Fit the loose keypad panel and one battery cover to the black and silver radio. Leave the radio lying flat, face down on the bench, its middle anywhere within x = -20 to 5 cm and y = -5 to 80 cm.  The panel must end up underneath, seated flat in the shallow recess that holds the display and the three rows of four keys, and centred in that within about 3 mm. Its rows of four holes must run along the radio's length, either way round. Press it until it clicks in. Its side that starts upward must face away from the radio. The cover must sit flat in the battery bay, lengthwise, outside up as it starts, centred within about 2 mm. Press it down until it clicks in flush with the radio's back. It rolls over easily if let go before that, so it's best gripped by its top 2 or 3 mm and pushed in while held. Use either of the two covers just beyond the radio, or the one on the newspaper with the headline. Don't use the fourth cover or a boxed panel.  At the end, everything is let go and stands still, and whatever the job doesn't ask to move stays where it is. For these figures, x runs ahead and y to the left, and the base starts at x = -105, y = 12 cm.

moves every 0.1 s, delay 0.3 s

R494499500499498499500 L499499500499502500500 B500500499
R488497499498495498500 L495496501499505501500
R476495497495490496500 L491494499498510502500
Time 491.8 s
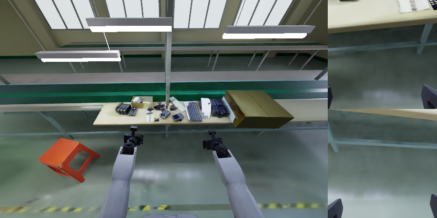C544 R591695357509565575599484503089e585658207 L445686362492559580599513501089e453658209 E500544

R468491498494486494500 L487492498498513503500
R458485499492481492500 L482489498497518505500
R452483499491478490500 L480488497496522505500
R446481499490476489500 L478486496494527506500e416472512
R447480499490476488500 L477484495493531506500e410463517
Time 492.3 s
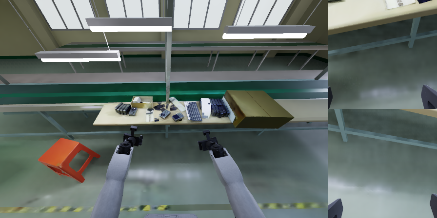C544 R576694355499572569595480523089e589657210 L444685360506562578597513482089e441655210 E500544

R445478499489475488500e428512520 L474480496493535507500e406455524
R433479496487473488500e423518525 L468481495492538508500e404454530
R410485489482467487500e441516539 L466483493491541508500e408453534
R398481487479463485500e460506555 L467482490489544508500e412444540
R398472490479461483500e474494571 L463477489489547509500e420436544
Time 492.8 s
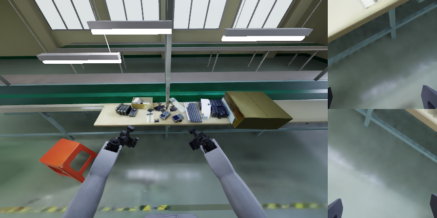C544 R554689356489582556576471558089e589654224 L440681361531569566582515445089e413643218 E500544

R400466494480460481500e479485583 L457472490489548510500e429434549
R403467495481460480500e476479587 L452471491489548510500e441437552
R405471494480460480500e468475587 L450472492490547511500e455443553
R407473493481461480500e460471584 L452474493491544510500e469453551
R408473494482461481500e453466582 L456476493491541509500e480461549
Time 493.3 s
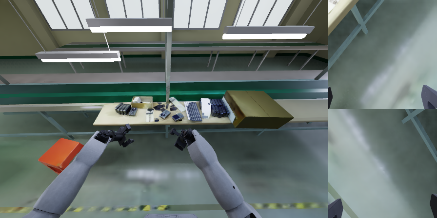C544 R524685350483593532543478587089e578655236 L437678354552576539550510414089e396632225 E500544

R418474496484465482500e467459585 L462479495492535508500e488469543
R428476497486469484500e482451589 L468482497494531507500e493475538
R445480498489475486500e491452579 L474484501496522506500e495480529
R460485500491479487500e495455569 L482487505499513504500e496485520
R475489503494485490500e497465552 L489491507501505502500
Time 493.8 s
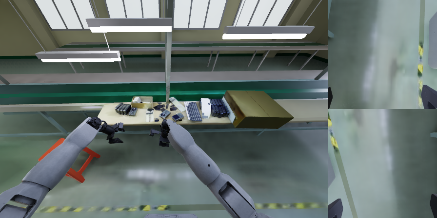C544 R495678346489599509504491600089e569646259 L426673349556583501500501400089e387619239 E500544

R486491504496491492500e498475536 L494497504
R496494506499496495500e500486520 L497502500
R501497505 L498502499
R502502500 L498501500
R502505497
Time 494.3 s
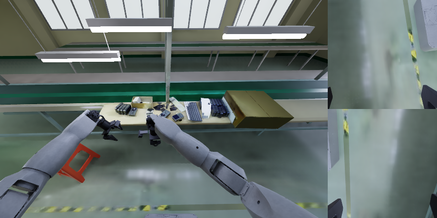C544 R484674346499600500484500599089e567635276 L422669351553584494489500401089e386614246 E500544

R502505497
R502504498
R502503499
R500502500
hold
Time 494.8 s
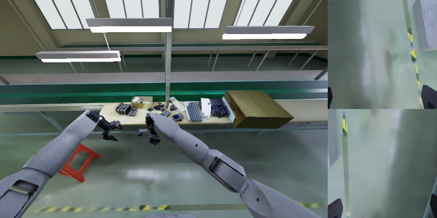C544 R484674346500600500485500599089e566634277 L422669350553584494488500401089e386614246 E500544

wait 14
B505500500
B510500500
B515499500
B518499500
B520499500
B520498500
B520498500
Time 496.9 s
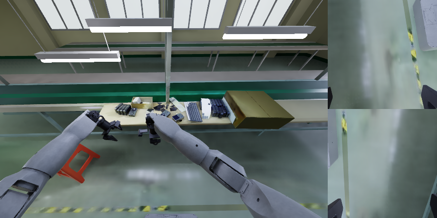C544 R485674347500600500485500599089e567634278 L422669352553584494488500401089e386614247 E500544

B520498500
B520498500
B520498500
R501502500 B520498500
B520498500
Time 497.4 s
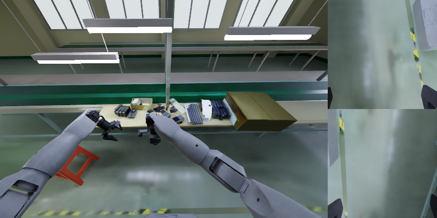C543 R483668352500600500485500599089e565628282 L420663356553584494488500401089e384608251 E500544

B520498500
B520498500
B520497500
B520497500
B520497500
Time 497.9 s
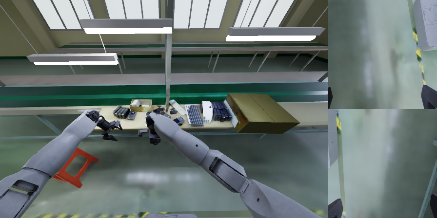C544 R481670349500600500485500599089e564630280 L418665353553584494488500401089e383610249 E500544

B520498500
R500502499 B520498500
R500502499 B520498500
R500502500 B520498500
R500503500 B520498500
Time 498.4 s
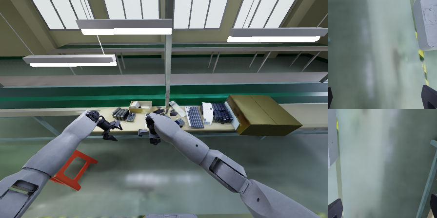C544 R489667349500600500486500599089e570627280 L426662354553584493487500401089e389607250 E500544

R500503500 B520498500
B520498500
B520498500
B520497500
B520497500
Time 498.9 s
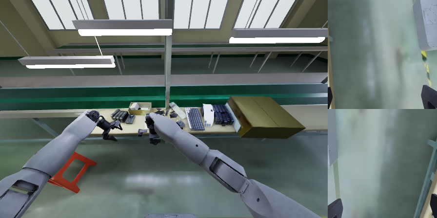C544 R484670351500600500486500599089e565630281 L421665356553584493487500401089e384610252 E500544

B520497500
B520498500
B520498500
B520498500
B520498500
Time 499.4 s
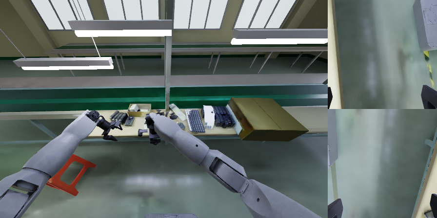C543 R483668350500600500485500599089e565629281 L420664354553584494488500401089e384609250 E500544

B520498500
B520498500
B520498500
B520498500
B520498500
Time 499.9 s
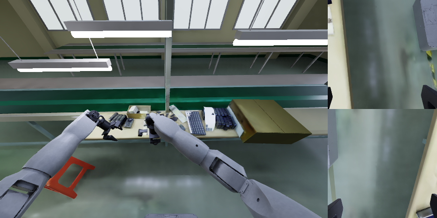C544 R485668351500600500484500599089e568629282 L422664355553584494488500401089e387609250 E500544

B520498500
B520497500
B521497500
B520497500
B520498500
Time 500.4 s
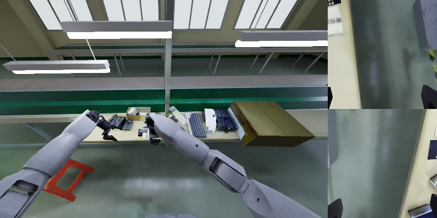C544 R484669351500600500485500599089e566629281 L421665355553584494488500401089e385610251 E500544

B520498500
B520498500
B520498500
B521498500
B521498500
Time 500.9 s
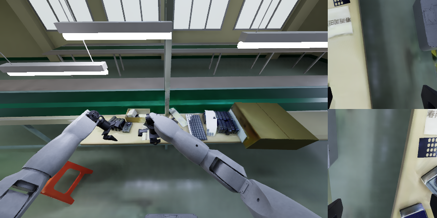C545 R484668351500600500485500599089e566628282 L421663355553584494488500401089e384608251 E500544

B521498500
B520498500
B520497500
B520497500
B520497500
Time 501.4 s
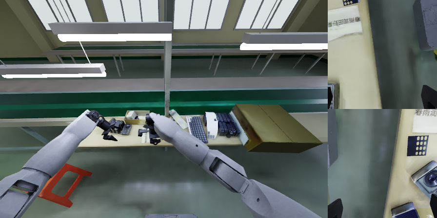C545 R483670348500600500485500599089e565631278 L421666353553584494488500401089e384611248 E500544

B520498500
B520498500
B520498500
B520498500
B520498500
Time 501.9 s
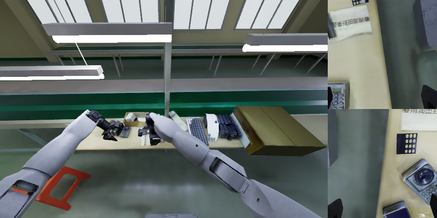C544 R484669349500600500485500599089e566630280 L421665354553584494488500401089e385610249 E500544

B520498500
B520498500
B520498500
B520497500
B520497499
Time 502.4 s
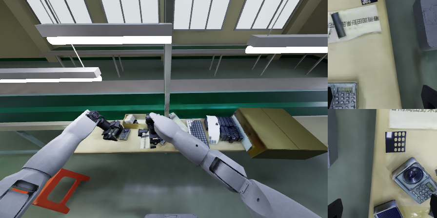C544 R484669350500600500485500599089e566629280 L422664354553584494488500401089e385609250 E500544

B515498500
B510498500
B506499500
hold
hold
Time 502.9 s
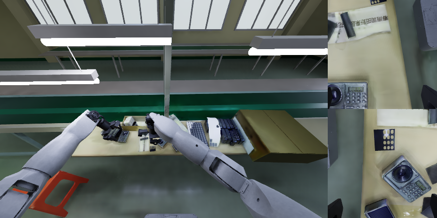C544 R487669349500600500485500599089e569630280 L424665354553584494488500401089e388610249 E500544

hold
hold
R499507500500500501471
R497513499500500501471
R494528497499500500484
R490537496
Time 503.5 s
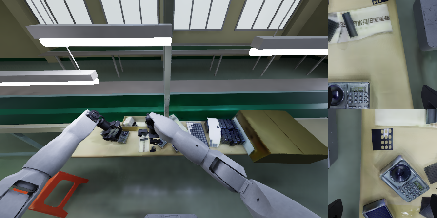C544 R484669350500600501483499599077e566630281 L421664353553584495489500401089e387609248 E500544

R486547495
R484553494499499501500e481508489
R486553493e481507490
R490549494
R493538497
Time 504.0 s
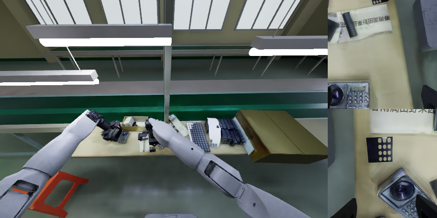C544 R480687350499600501484499599060e561632277 L421664353553584495489500401089e387609248 E500544

R494529496
R496517498
R497511499
R498505500
R498503500
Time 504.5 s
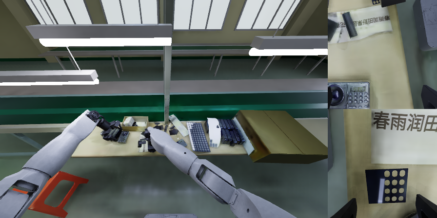C544 R478704348500600500483500599060e555634273 L421664353553584495489500401089e387609248 E500544

R498502500
R498502500
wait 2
R498504500
R498507501
R498507500
R499506500
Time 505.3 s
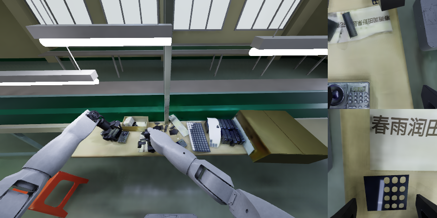C544 R477705349499600500483499599060e553634273 L421664353553584495489500401089e387609248 E500544

R500506500
R500506500
R500506499
R499506499
R500500500
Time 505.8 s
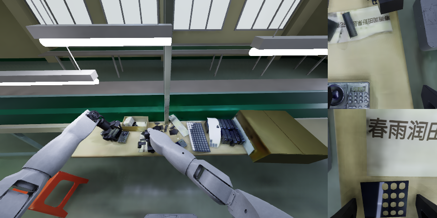C544 R477707349499600500483499599060e552634273 L421664353553584495489500401089e387609248 E500544

R500500500
hold
hold
hold
R500502500500500500480
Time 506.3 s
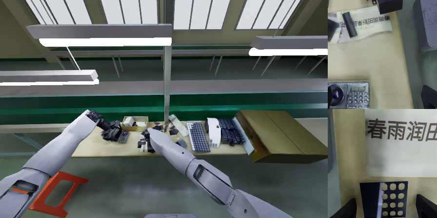C544 R477707349499600500483500599060e552634273 L421664353553584495489500401089e387609248 E500544

R500502500500500500480
R500502500500500500489
hold
R501502500
hold
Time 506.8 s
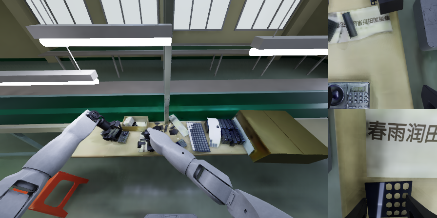C544 R477707349499600500483500599039e552634273 L421664353553584495489500401089e387609248 E500544

R501501500
R501500500
R500493500
R500486500
R505480502
R511477504500498500500
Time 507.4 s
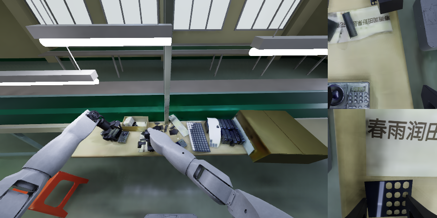C544 R477706349499600500483500599039e553634273 L421664353553584495489500401089e387609248 E500544

R526476509500496499500
R537477512501494499500
R552484515501491499500
R562490515500490499500e557495511
R570495514499489498500e561492511
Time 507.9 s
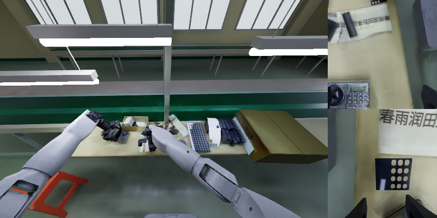C544 R485694350498600499475501597039e565633276 L421664353553584495489500401089e387609248 E500544

R577495518500488498500
R577494518500488498500
R574495516500489498500
R561499512500491499500e545487503
R550502510500492499500e538487503
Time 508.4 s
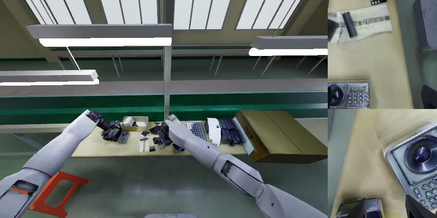C544 R514692356500600497457502590039e586630279 L421664353553584495489500401089e387609248 E500544

R537503510500493499500
R526504508500495499500
R511505505
R504507502
R500505501e504498503
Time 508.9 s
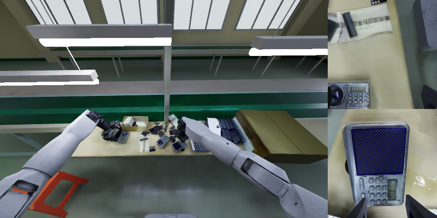C544 R536693361502600496445504584039e603626280 L421664353553584495489500401089e387609248 E500544

R498502501e504497503
R500499503
R502497505
R501498504
R501499503
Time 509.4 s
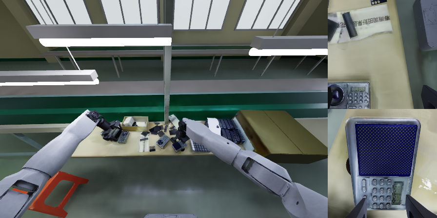C544 R536695360502600496444505583039e604625280 L421664353553584495489500401089e387609248 E500544

hold
hold
hold
R500502500
R500502500
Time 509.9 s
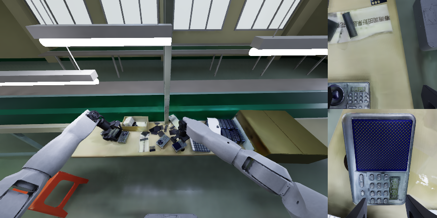C544 R537694361502600496444504583039e604625281 L421664353553584495489500401089e387609248 E500544

R500502499
R500502499
R500502500
R500503500
R499502500
R499502499
R499502500
R500502500
R500502500
hold
R500502500
R500502500
R500502500
hold
R494502499500501501521
R489502498501502501521
R477502495501504500512
R467504493500506500500
R452504490500507501500
R443505486500508501500e468506507
